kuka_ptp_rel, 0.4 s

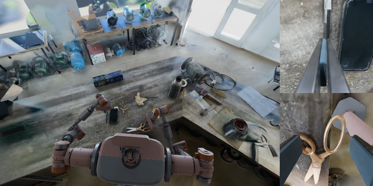R joints 124 -99 -109 -88 16 120 92, 366 -101 61, -3 18 -98, -90 -44 -5, 56. L joints -118 -77 131 -104 -30 115 -54, 469 307 78, 1 0 -100, 11 -99 0, 0. Camera -128 -39 1388, 53 3 -84, 7 -100 1

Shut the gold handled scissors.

R: PTP_REL {A1 -0.70, A2 0.31, A3 -0.56, A4 -0.93, A5 -1.94, A6 1.14, A7 8.17}
R: GRIP(56.0)
